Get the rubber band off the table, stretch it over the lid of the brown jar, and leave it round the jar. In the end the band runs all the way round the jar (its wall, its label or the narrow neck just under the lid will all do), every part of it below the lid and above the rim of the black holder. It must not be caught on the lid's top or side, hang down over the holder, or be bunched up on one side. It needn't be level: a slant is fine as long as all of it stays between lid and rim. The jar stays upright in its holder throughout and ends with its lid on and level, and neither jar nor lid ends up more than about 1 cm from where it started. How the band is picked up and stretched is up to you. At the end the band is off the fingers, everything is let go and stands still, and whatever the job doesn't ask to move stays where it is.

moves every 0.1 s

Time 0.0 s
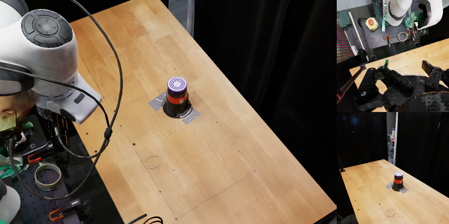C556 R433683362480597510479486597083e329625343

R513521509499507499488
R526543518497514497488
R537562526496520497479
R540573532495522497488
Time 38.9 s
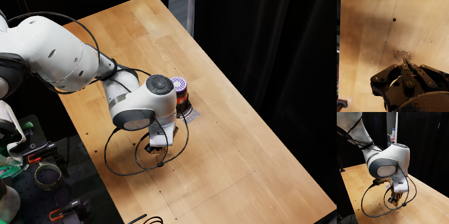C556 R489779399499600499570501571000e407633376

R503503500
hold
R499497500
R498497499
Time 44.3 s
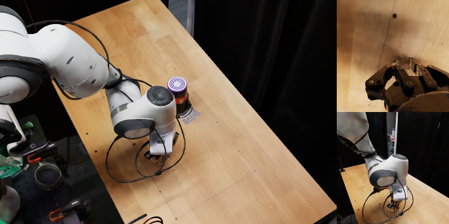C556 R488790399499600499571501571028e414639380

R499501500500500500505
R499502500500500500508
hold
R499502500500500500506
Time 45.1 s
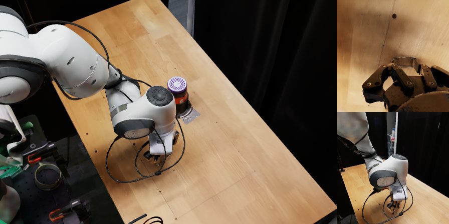C556 R488791400500600500571501571043e414639380

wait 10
R499500499
R499499499
R499497499
R499495499
R499491499
R499486499
R499486499
R499486499
R499486499
R499486499
R499486499
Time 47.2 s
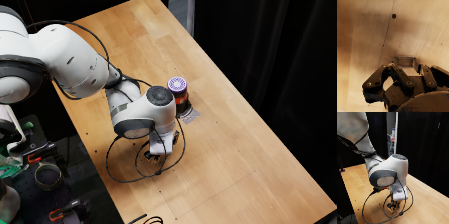C556 R489790400500600500571500571043e413638380

R498487499
R498491498
R497495498
R497499498
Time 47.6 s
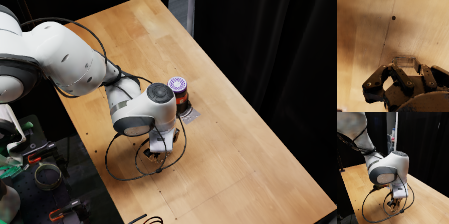C556 R488787400499600500571500571043e412637379

R498502499
R500503500
R501502500
R502502501
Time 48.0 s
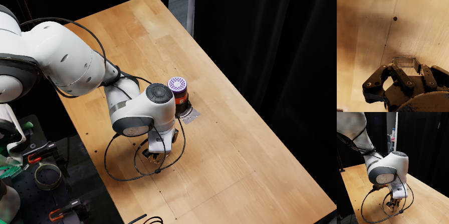C556 R488787399499600500571501571043e411636379

R502502501
R502502500
R502502500
R502502500
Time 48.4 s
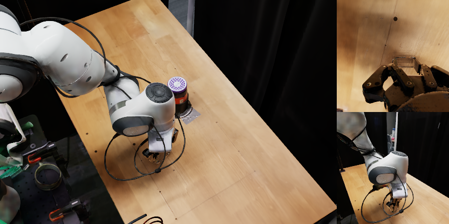C556 R488787399499600500570501571043e411636379

R502502500
R502502500
R502502500
R502499501497502496500
R502497501493503493500
R501496502488504487500
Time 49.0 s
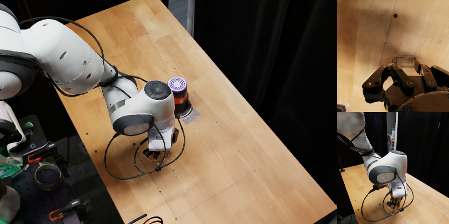C556 R489786398503600494571502570043e410636382

R499496504484504484500
R497496505483504482500
R497497505483505481500
R499498503483505480500
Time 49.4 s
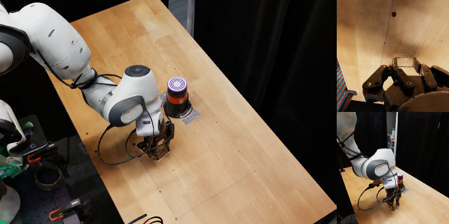C556 R488784399518595474574504567043e401637394

R501498501482505480500
R503499500482504480500
R504499500481504480500
R504498499480504480500
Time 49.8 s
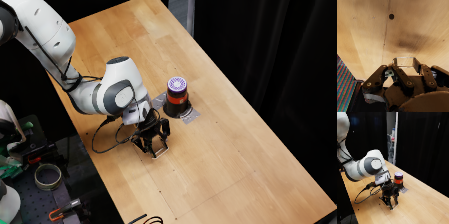C556 R487783400534584457577502564043e389643411

R505497498479504480500
R508497499484503485500
R510498500490502490500
R511499498495501495500
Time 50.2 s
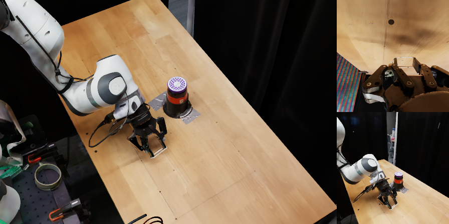C556 R486782400543571444578501562043e379652422

R510498497498501498500
R507497498
R504498500
R502500501
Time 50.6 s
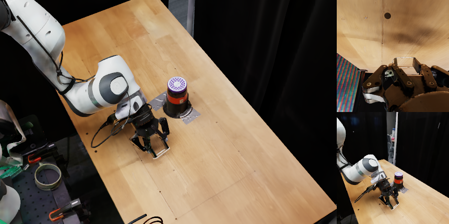C556 R488781399544569443579500562043e379654423

hold
R499502501
R498503501
R497503502
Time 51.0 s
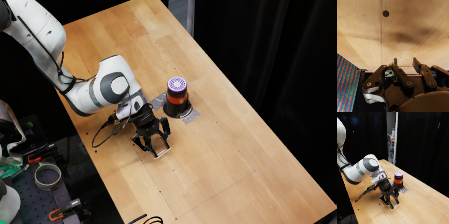C556 R489781399544569443579501561043e380654423

R497503502
R498501501
hold
hold
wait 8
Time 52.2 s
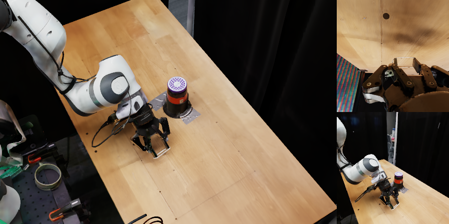C556 R488781399544569443579501561043e380654423

hold
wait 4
R499495501497501497500
R499489502494501495500
R500476506489501491500
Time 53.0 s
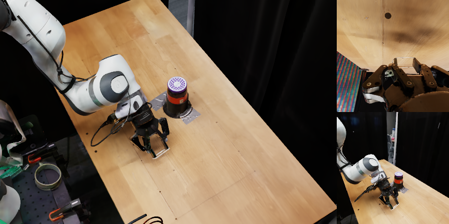C556 R487780399543568440580502560043e378653423

R501464510486501488500
R504447513483500484500
R507435514481500482500
R509428515480499481500
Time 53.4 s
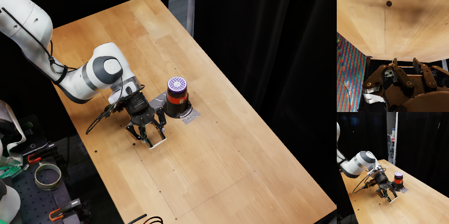C556 R486766401548553430582503558043e369653424

R510425516480499481500
R510424516479499481500
R510423517479499481500
R509422519479499481500
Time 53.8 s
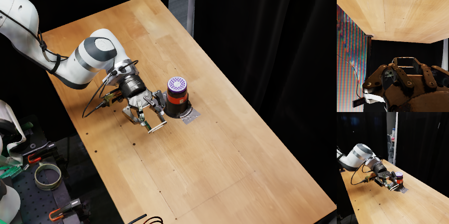C556 R486745404552531421583503556043e360654426

R508422521480498481500
R508425519479499481500
R507429518477499481500
R507432516476499481500
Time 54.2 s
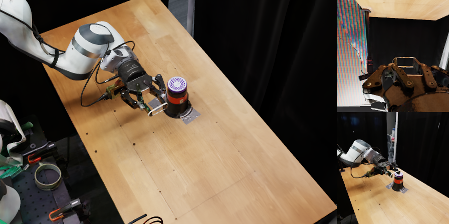C556 R487725405553507416585502553043e354659428

R507433517475499482500
R506432518475499482500
R505432519475500482500
R503432521475500483500
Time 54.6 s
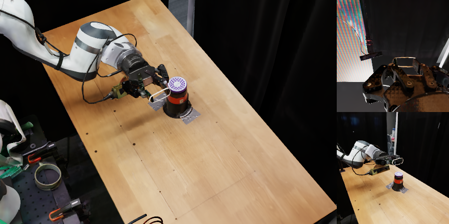C556 R489707405550479416586501551043e352667431

R503432522475500483500
R502433522474500484500
R502433522474500484500
R499441526475500484500
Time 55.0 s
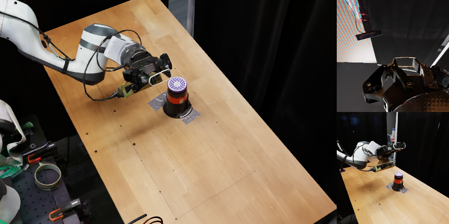C556 R489688406543453423587500548043e352675434

R496448529475499485500
R493453533475498485500
R491455535475498485500
R490456536475497484500
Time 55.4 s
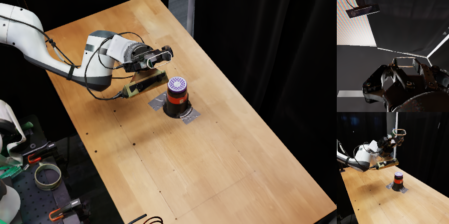C556 R489676410535432436588501547043e352683436

R489457536475497484500
R489457535475497484500e502533504
R488457534476496484500e505527503
R488458532477496484500
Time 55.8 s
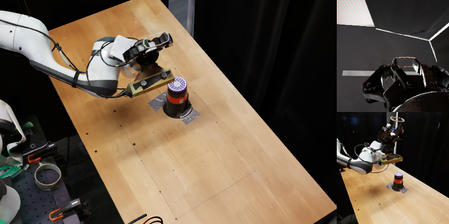C556 R487664416525415454589501546043e355690438

R488459530477495485500
R486459530477495485500e508516502
R484460531476496484500e509513502
R486472526483496488500
